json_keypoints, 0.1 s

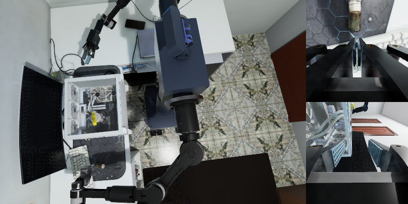R 533 -223 279, 36 93 6, -2 -5 100, 48. L 606 488 84, 20 -3 -98, 8 100 -1, 2. Camera 152 318 1271, -2 -21 -98, -99 12 0
{"right": {"points": [490.1, -334.9, 272.2, 533.6, -221.1, 245.7, 531.9, -224.9, 313.2]}, "left": {"points": [582.0, 491.5, 201.4, 607.3, 498.9, 83.8, 605.5, 476.7, 84.1]}}

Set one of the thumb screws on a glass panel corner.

{"right": {"points": [490.1, -334.9, 272.2, 533.6, -221.0, 244.6, 531.9, -224.9, 314.3]}, "left": {"points": [590.7, 480.9, 215.4, 617.0, 486.0, 98.0, 614.9, 466.1, 98.4]}}
